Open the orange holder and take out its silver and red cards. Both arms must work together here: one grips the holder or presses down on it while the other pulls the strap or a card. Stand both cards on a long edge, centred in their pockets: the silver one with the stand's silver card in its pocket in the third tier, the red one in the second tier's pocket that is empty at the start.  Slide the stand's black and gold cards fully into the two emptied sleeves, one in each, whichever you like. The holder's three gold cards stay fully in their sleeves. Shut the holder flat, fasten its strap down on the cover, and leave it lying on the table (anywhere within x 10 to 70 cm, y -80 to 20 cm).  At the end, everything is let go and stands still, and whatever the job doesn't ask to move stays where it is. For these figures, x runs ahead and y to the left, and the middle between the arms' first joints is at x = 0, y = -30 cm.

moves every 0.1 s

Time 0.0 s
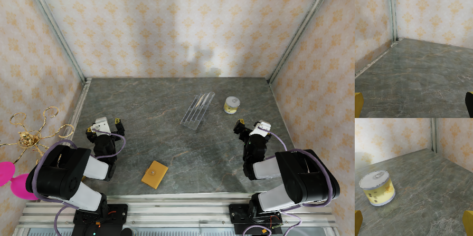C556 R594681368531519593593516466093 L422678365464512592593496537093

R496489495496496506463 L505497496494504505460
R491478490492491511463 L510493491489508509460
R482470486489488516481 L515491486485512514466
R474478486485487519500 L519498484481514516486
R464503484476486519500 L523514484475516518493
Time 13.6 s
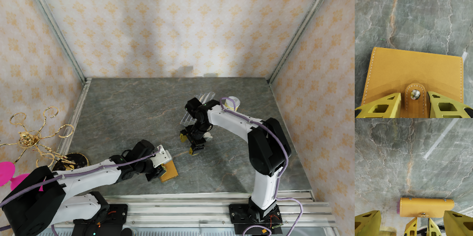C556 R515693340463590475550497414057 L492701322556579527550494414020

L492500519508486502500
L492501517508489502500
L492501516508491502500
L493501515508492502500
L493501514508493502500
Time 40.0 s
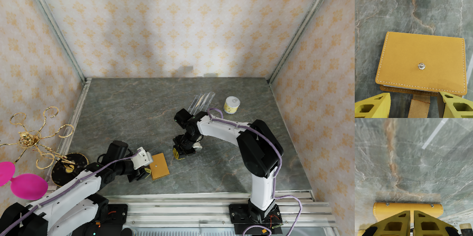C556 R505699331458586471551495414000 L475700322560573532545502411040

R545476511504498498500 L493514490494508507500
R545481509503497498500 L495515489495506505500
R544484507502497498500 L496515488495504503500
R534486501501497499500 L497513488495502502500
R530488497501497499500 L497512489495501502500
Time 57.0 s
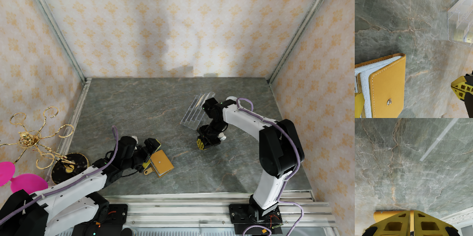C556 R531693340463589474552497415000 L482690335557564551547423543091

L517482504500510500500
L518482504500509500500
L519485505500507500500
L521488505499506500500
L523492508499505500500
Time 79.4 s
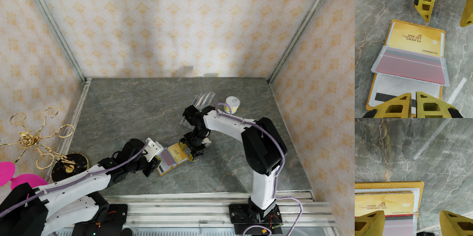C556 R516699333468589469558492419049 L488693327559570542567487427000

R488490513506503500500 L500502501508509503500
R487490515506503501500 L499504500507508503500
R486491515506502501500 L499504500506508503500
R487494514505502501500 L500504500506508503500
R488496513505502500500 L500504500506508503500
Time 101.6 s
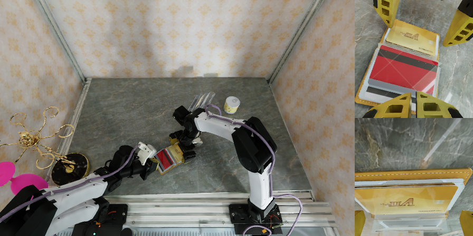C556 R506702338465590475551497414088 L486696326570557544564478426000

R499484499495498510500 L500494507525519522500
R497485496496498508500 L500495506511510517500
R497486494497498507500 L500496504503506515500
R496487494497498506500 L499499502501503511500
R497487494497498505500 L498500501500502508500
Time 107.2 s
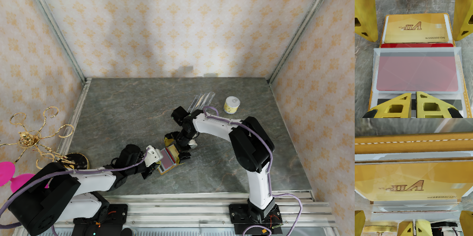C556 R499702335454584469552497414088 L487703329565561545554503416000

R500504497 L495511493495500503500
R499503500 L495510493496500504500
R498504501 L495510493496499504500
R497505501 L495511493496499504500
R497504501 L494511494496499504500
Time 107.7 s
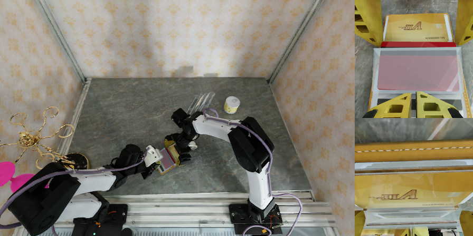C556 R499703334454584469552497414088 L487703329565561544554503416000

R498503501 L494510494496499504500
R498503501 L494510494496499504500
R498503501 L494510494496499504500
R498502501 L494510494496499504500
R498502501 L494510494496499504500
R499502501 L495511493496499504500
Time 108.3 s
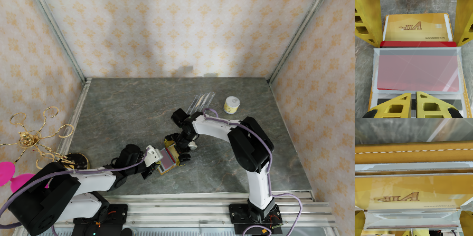C556 R499704334454584470552497414088 L487703329565561544554503416000

R499502500 L495511493496499504500
L494510494496499504500
L494510494496499504500
L494510494496499504500
L494511494496499504500
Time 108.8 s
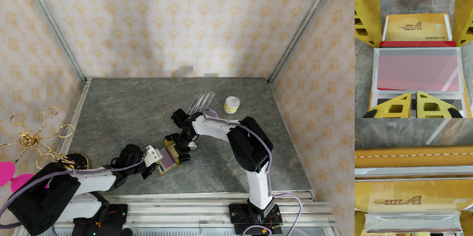C556 R498704334454583470552498414088 L487703329565561544554503416000

L494510494496499504500
L494510494496499504500
R500498499 L495510493496499504500
R500497498 L495511493496499504500
R499496498 L494511494496499504500
R499495498 L494510494496499504500
R499495498 L494510494496499504500
R499495498 L494510494496499504500
R499495498 L494510494496499504500
R499495498 L494510494496499504500
R499495498 L495510493496499504500
R499495498 L495510493496499504500
R499495498 L494510494496499504500
R499495498 L494510494496499504500
R499493498 L494510494496499504500
R500492498 L494510494496499504500
R500492498 L494510494496499504500
R500492498 L494510494496499504500
R499492498 L495510493496499504500
R500492498 L495510493496499504500
R500492498 L494510494496499504500
R500492498 L494510494496499504500
R500492498 L494510494496499504500
R500492498 L495510494496499504500
R501493499 L494510494496499504500
R503493500 L494510494496499504500
R505494501 L494510494496499504500
R507494502 L495510494496499504500
R506494502 L495510494496499504500
R506494502 L494510494496499504500
R506494502 L494510494496499504500
R506494502 L494510494496499504500
R506494502 L495510494496499504500
R506494502 L494510494496499504500
R505494501 L494510494496499504500
R504495500 L494511494496499504500
R504495501 L495510493496499504500
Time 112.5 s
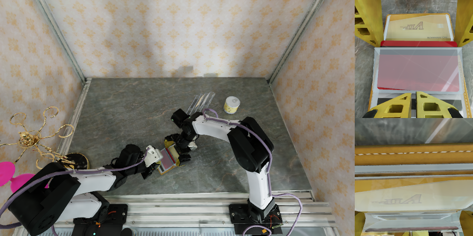C556 R499704334455584469552496414088 L487703329566561544554503416000

R503496502 L495510494496499504500
R501497503 L494510494496499504500
R499498503 L494510495496499504500
R499499503 L494510495496499504500
R498498503 L494510494496499504500
R498499503 L494510494496499504500
R498499503 L494510494496499504500
R498499503 L494510494496499504500
R498499503 L494510494496499504500
R498499503 L494510494496499504500
R498500503 L494510494496499504500
R498500503 L494510494496499504500
R498500503 L494510494496499504500
R499500503 L494510494496499504500
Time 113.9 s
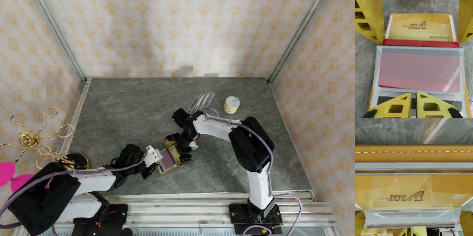C556 R500703333455583468552496415088 L487703329566561544554503416000

R499500502 L494510494496499504500
R499501502 L494510494496499504500
R499501502 L494510494496499504500
R498501501501502500500 L494510494496499504500
R497501500501504500500 L494510494496499504500
R496501499501506500500 L494510494496499504500
R497503497501507500500 L494510494496499504500
R499506497500506499500 L494510494496499504500
R499507498500505499500 L494510494496499504500
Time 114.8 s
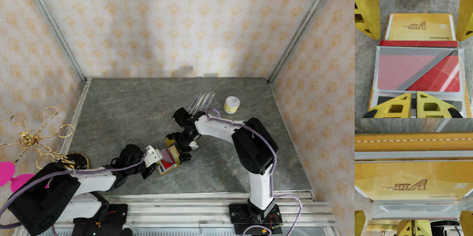C556 R499701334452583472548498412088 L487703329566561544554503416000

R499508498500503498500 L494510494496499504500
R500508497500503498500 L495510494496499504500
R500508497 L494510494496499504500
R500506497 L494510494496499504500
R500504498 L494510495496499504500
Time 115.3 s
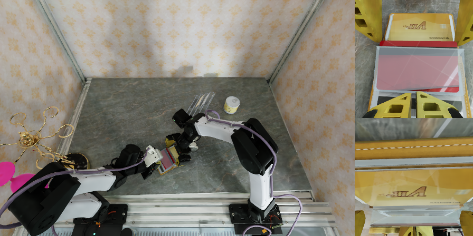C556 R499703334452584473546498411088 L487703329566561544554503416000

R500502498 L494510494496499504500
R500501498 L494510494496499504500
L494510494496499504500
L494510494496499504500
L494510494496499504500
L494510494496499504500
L494510494496499504500
L494510494496499504500
L494510494496499504500
R500499498499498500500 L495510494496499504500
R499499497 L494510494496499504500
R499499497499496500500 L494510494496499504500
R499499496499496500500 L494510494496499504500
R499499497499496500500 L494510494496499504500
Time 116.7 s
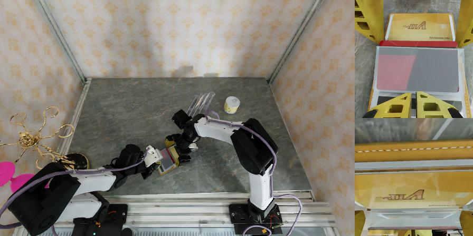C556 R499703334453584474546498411088 L487703329566561544554503416000

R498499498499497500500 L494510494496499504500
R499499498499497500500 L494510494496499504500
R499499498499497500500 L494510494496499504500
R499499498 L494510494496499504500
R499500499 L494510494496499504500
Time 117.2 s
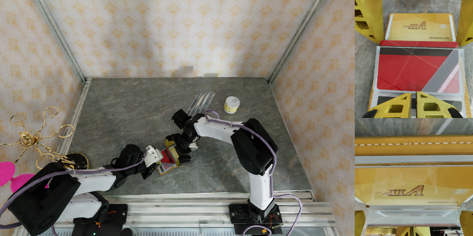C556 R499703333453584473548498412088 L487703329566561544554503416000

R499502499 L494510494496499504500
R499502499 L494510494496499504500
R499503499 L494510494496499504500
R499503499 L494510494496499504500
R499503499 L494510494496499504500
R499503500 L495510494496499504500
R499503499 L494510494496499504500
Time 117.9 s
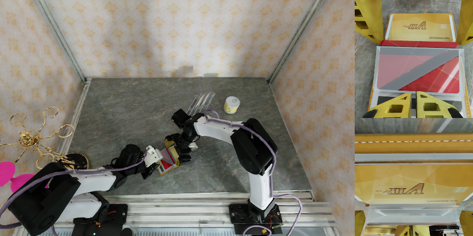C556 R499703333454584472549498413088 L487703329566561544554503416000

R499502500 L494510494496499504500
L494510495496499504500
L494510494496499504500
L494510494496499504500
R499500500500500501492 L494510494496499504500
R499500500500500501492 L494510494496499504500
R499500500500501501495 L494510494496499504500
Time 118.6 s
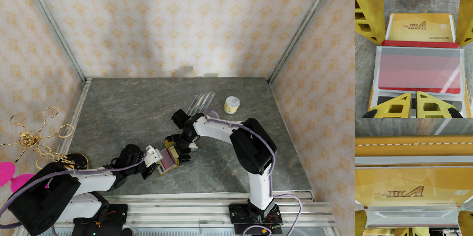C556 R499703333454584472549497413084 L487703329566561544554503416000

L494510494496499504500
L494510494496499504500
R499500500500500501506 L494510494496499504500
L494510494496499504500
L494510494496499504500
L494510494496499504500
L494510494496499504500
L494510494496499504500
L494510494496499504500
L494510494496499504500
R502498500 L494510494496499504500
R504495501 L494510494496499504500
R512493505 L494510494496499504500
R519490509 L494510494496499504500
R523488511 L494510494496499504500
R526487512 L494510494496499504500
R524486511 L494510494496499504500
R522487510502500497500 L494511494496499504500
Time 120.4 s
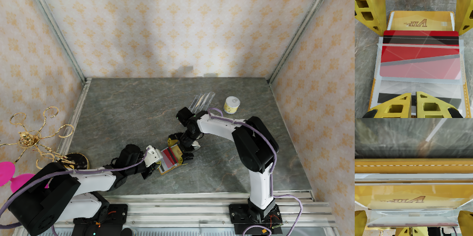C556 R502702335451581469550497413084 L487703329566561544554503416000

R522487510502501496500 L494511494496499504500
R523487511503501496500 L494511495496499504500
R524486512503501495500 L494511495496499504500
R526485512503501495500 L494511495496498504500
R526485513503501495500 L493511495496498504500
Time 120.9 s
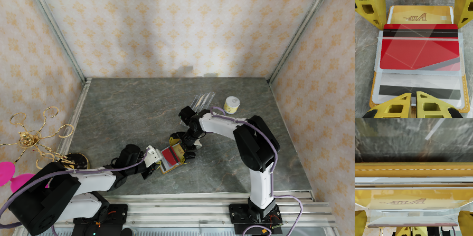C556 R504702336450580468551497414084 L487703329566561543553502415000

R527484513504501494500 L494510495496498504500
R526485513504501494500 L494510495496498504500
R525486512504502493500 L493511495496498504500
R524486512504502493500 L493511495496498504500
R524486512504502493500 L493511495496498504500
R524486512504502493500 L493511495496498504500
R524486512504502493500 L493511494496498504500
R524486512504502492500 L493511494496498504500
R524486512504502492500 L493511495496498504500
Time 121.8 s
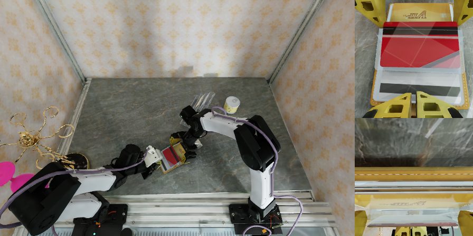C556 R504701336449579467551497414084 L488703329567561543553502415000

R519490510504502492500 L493511495496498504500
R515494507505502492500 L493511495496498504500
R515494508505502492500 L493511495496498504500
R512496506505502493500 L493511494496498504500
R509498505505502493500 L493511494496498504500
R507500504505502493500 L493511495496498504500
R508500506505503493500 L493511495496498504500
R507501505505503493500 L493511495496498504500
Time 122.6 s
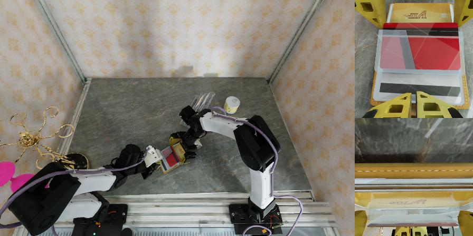C556 R504701336449579467551497414084 L488703329567561543553502415000

R506503505505502493500 L493511495496498504500
R505504504505502493500 L493511494496498504500
R504505504505502493500 L493511495496498504500
R506505505505503492500 L493511495496498504500
R508505506505503492500 L493511495496498504500
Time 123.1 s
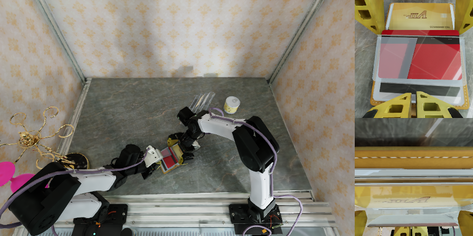C556 R501701334449579467551497414084 L488703329567561543553502415000

R510504507505503492500 L493511494496498504500
R511504508505503493500 L493511495496498504500
R512504508504502493500 L493511495496498504500
R511503508504502493500 L493511494496498504500
R511502508504502493500 L493511495496498504500
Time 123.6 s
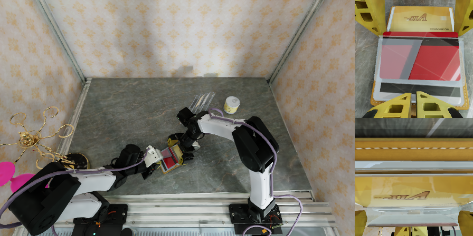C556 R502702334450580468550497414084 L488703329567561543553502415000

R509502506504502494500 L493511494496498504500
R507500505503501495500 L493511494496498504500
R505499504502501497500 L493511494496498504500
R505499503502501497500 L493511495496498504500
R504499503502501497500 L493511495496498505500
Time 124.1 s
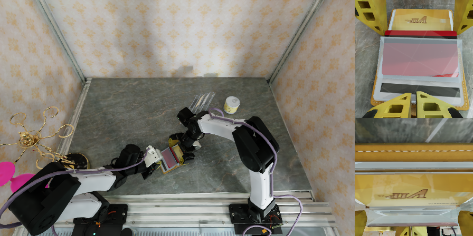C556 R503703335452582470550497413084 L488703329567560543553502415000

R503498502 L493511494496498505500
R501499501 L493511495496498504500
L492511495496498504500
L492511495496498505500
L493511494496498504500
L493511494496498504500
L493511495496498505500
L493511495496498504500
L493511495496498504500
L493511495496498504500
L493511494496498504500
L493511494496498504500
L493511494496498504500
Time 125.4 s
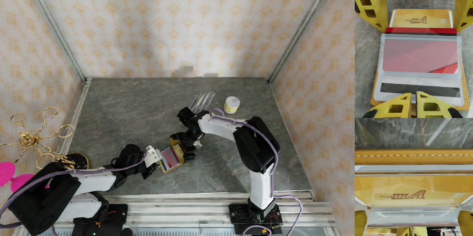C556 R504703335454584471549497413084 L488703329567560543553502415000

R499499500500500501514 L497503497496498505500
R499499501500500501507 L500496499496498505500
L500495500496498504500
R498498500 L506496502497498503500
R498499499 L513495505
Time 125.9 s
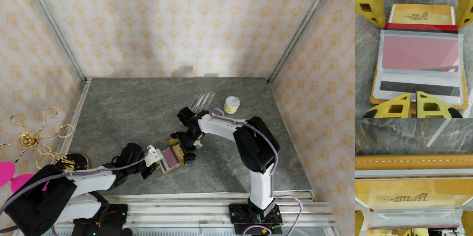C556 R504703336454584472548497412091 L487703329564565542553502416000

R498499499 L514495506
R498498499 L512498507
R498497499 L508501506
R499497499 L507501506
R499496499 L504502504
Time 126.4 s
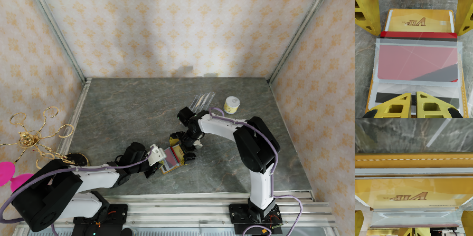C556 R504703336454584472548497412091 L490704330565564541553502415000

R499495499 L501505501
R498494499 L499507499499497501500
R498495499 L498509497498497501500
R499495499 L496511495498497502500
R499496498 L496512495497498502500
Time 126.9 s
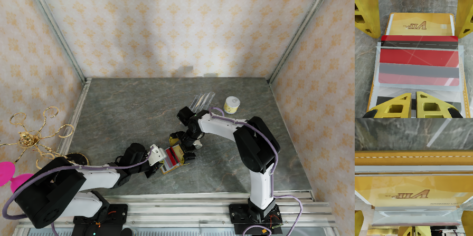C556 R504702336454584472548497412091 L491704330566562543553503415000

R499496498 L496512495497498503500
R499496498 L496512495496498503500
R500497499 L496511495496498503500
R500498499 L496511495496498503500
R499499498 L496511494496498503500
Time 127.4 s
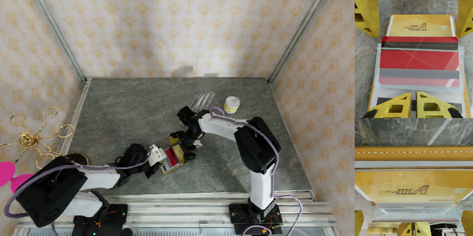C556 R504702336454584472548497412091 L491703330566561544553503415000

R499500498 L495512494495498504500
L495512494495498504500
L495512494495498504500
R499500499 L495512494495498504500
R498501498 L495512494495498504500
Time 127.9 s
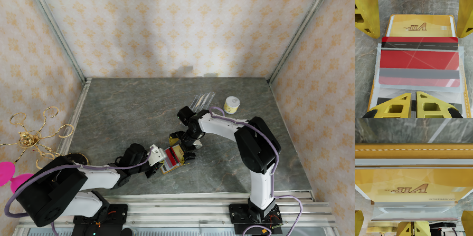C556 R504701336453584471549497413091 L491703330566561544553503415000

R498501497 L495512494495498504500
R498501497 L495512494495498504500
R498501498 L495512494495498504500
R499502498 L495512494495498504500
R499502498 L495512494495498504500
R499502498 L495512494495498504500
R499502498 L495512494495498504500
R499502498 L495512494495498504500
R499502498 L495512494495498504500
R500503499 L495512494495498504500
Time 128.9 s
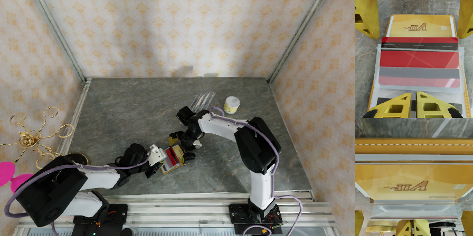C556 R503701335453584471549498413091 L491703330566561544553503415000

R500502499 L495512494495498504500
R501503499 L495512494495498504500
R501502499 L495512494495498504500
R501502500 L495512494495498504500
L495512494495498504500
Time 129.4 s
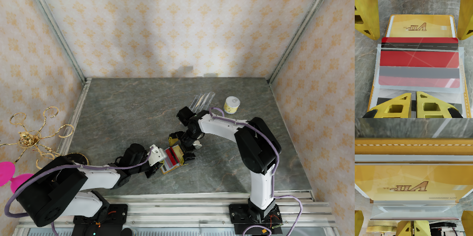C556 R503701335453584472549498413091 L491703330566561544553503415000

L495512494495498504500
R501502499 L495512494495498504500
R500503499 L495512494495498504500
R500502499 L495512494495498504500
L495512494495498504500
L495513494495498504500
L495512494495498504500
R500502500500500499487 L495512494495498504500
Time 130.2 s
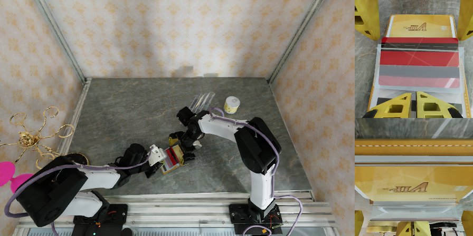C556 R503702335453584472548498413091 L491703330566561544553503415000

R501502500500499499487 L495512494495498504500
R502502499499499499491 L495512494495498504500
R502502499499499499492 L495512494495498504500
R502502499499500499492 L495512494495497504500
R502502499 L495513494495497504500
R502501499 L495512494495497504500
R501502499 L495512494495497504500
R502502499 L495512494495498504500
R502502499 L495512494495498504500
R501501499 L495512494495498504500
R501501499 L495513494495497504500
R501501499 L495513494495498504500
R501501499 L495513494495498504500
R501501499 L495512494495497504500
R501501499 L495512494495497504500
L495512494495497504500
L495512494495498504500
L495512494495498504500
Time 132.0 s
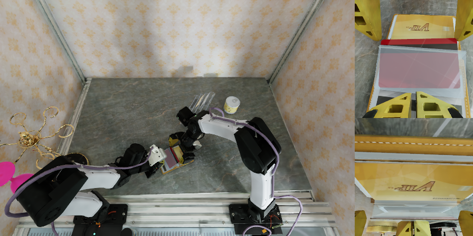C556 R503701335453584472549498413085 L491703330567560544553503415000

L495513494495497504500
L495512494495497504500
R499501500500500500504 L494512494495497504500
L494512494495497504500
R503500501500503500500 L494512494495497504500
R506499501500507500500 L495512494495497504500
R506499501500507500500 L494512494495497504500
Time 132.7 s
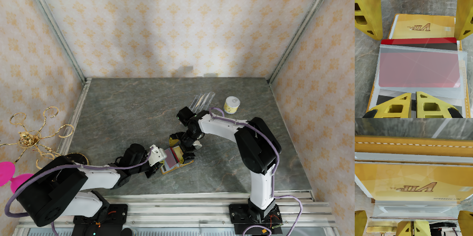C556 R503701335453584472548498412084 L491703330567560544553503415000

R508498501500506500500 L494512494495497504500
R510497502500506500500 L494512494495497504500
R510497502500505500500 L495512494495497504500
R512496502500506499500 L494513494495497504500
R513495503500505499500 L494512494495497504500
